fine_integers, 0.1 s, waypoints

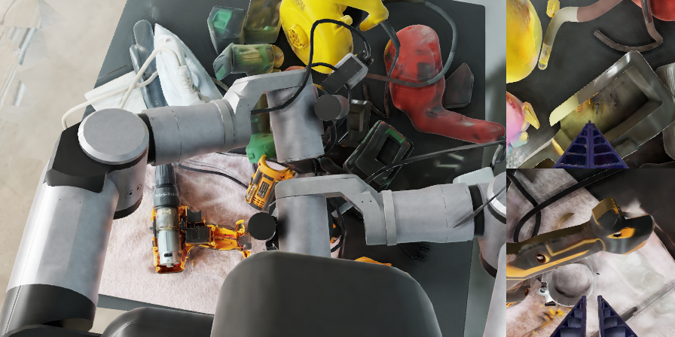R 216 -36 55, 8 -7 -99, -72 -70 -1, 12. L 445 -66 53, 33 -27 -90, -62 -79 0, 2. Camera 125 27 1145, 18 2 -98, 12 -99 0
21611,-3590,5549,28561,-12107,1619,1218,44534,-6560,5300,27690,-9592,6178,246

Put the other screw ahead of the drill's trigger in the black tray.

21685,-3735,5035,28455,-12297,1590,1281,44803,-6753,4193,27700,-9584,6195,0
